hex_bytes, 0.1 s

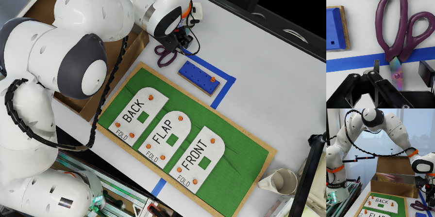R -2 1016 558, 0 100 0, -73 0 68, 62. Camera 1051, -5 96 28, 100 5 0

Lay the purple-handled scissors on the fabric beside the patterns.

7F980283A7FF8007DE4C4
